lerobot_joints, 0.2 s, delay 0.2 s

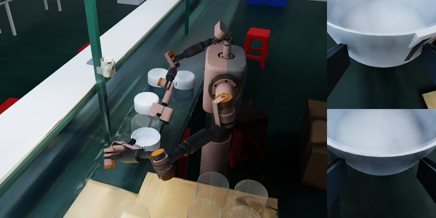R joints -34 83 7 -97 40 54 23, 383 95 147, 28 65 -71, 92 -38 2, 70. L joints 12 47 19 -66 28 -71 -66, 453 267 142, -29 -76 -58, -93 37 -1, 70. Camera 108 1615 1360, 12 -82 -56, -99 -14 0
{"right_j1.pos": -34.0, "right_j2.pos": 83.5, "right_j3.pos": 7.3, "right_j4.pos": -96.5, "right_j5.pos": 39.6, "right_j6.pos": 54.1, "right_j7.pos": 23.1, "right_grip.pos": 90, "left_j1.pos": 12.4, "left_j2.pos": 47.5, "left_j3.pos": 19.4, "left_j4.pos": -65.8, "left_j5.pos": 28.2, "left_j6.pos": -71.2, "left_j7.pos": -66.1, "left_grip.pos": 90}

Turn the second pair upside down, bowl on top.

{"right_j1.pos": -31.5, "right_j2.pos": 84.4, "right_j3.pos": 8.2, "right_j4.pos": -99.4, "right_j5.pos": 38.2, "right_j6.pos": 57.7, "right_j7.pos": 25.0, "right_grip.pos": 85, "left_j1.pos": 11.1, "left_j2.pos": 45.4, "left_j3.pos": 17.6, "left_j4.pos": -69.3, "left_j5.pos": 28.0, "left_j6.pos": -71.1, "left_j7.pos": -66.2, "left_grip.pos": 84}
